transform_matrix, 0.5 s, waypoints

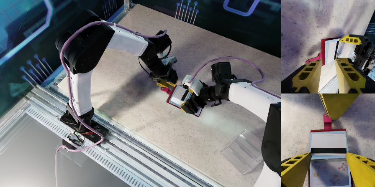R 324 5 20, -2 57 -82, 100 0 -2, 85. L 329 94 50, 6 -66 -75, 10 -75 66, 34. Camera -83 -10 705, 41 25 -87, 52 -85 0
right matrix: 0.009 1.000 -0.017 0.324 0.824 0.003 0.567 0.005 0.567 -0.019 -0.823 0.020; gripper: 0.085
left matrix: 0.993 0.099 0.059 0.329 0.114 -0.747 -0.655 0.094 -0.021 0.658 -0.753 0.050; gripper: 0.034

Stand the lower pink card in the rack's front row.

right matrix: 0.005 1.000 0.000 0.325 0.815 -0.004 0.579 0.003 0.579 -0.003 -0.815 0.030; gripper: 0.082
left matrix: 0.993 0.096 0.063 0.329 0.114 -0.748 -0.654 0.094 -0.016 0.657 -0.754 0.049
